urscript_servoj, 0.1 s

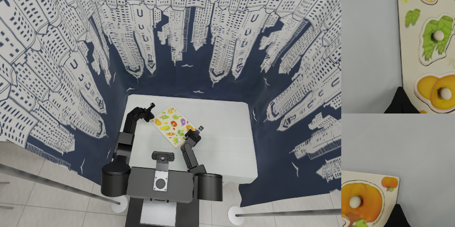R joints -8 4 25 -97 -15 -60 48, 439 -186 13, 66 -21 -72, -54 -80 -26, 0. L joints 34 -11 -8 56 30 -45 -68, 546 136 13, 26 -52 -81, -71 -67 21, 0. Camera -126 -38 1294, 49 3 -87, 8 -100 1
servoj([-0.1413, 0.0733, 0.4324, -1.6966, -0.2624, -1.0510, 0.8367]) # right
rq_move(255) # right
servoj([0.5987, -0.1880, -0.1353, 0.9771, 0.5235, -0.7787, -1.1831]) # left
rq_move(255) # left

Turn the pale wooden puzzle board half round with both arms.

servoj([-0.1540, 0.0943, 0.4278, -1.6857, -0.2881, -1.0130, 0.8355]) # right
servoj([0.5544, -0.1812, -0.1192, 1.0310, 0.5402, -0.7517, -1.2072]) # left
